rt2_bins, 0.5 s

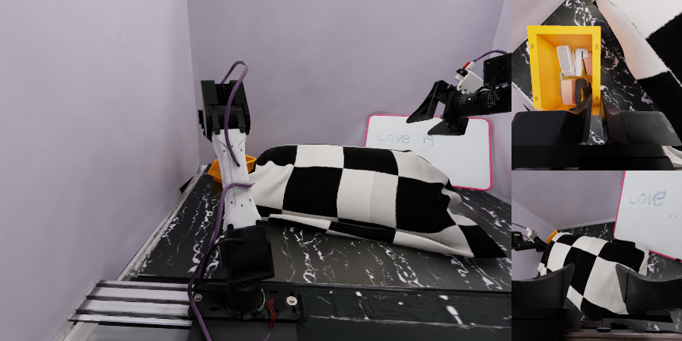R 403 -175 273, 88 35 -31, 21 -89 -40, 86. L 524 396 75, 53 -45 -72, -64 -77 1, 14. Camera -330 279 406, 93 5 -37, 5 -100 1

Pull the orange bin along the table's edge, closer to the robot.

0 128 128 128 128 128 128 0 107 130 127 128 125 169 255
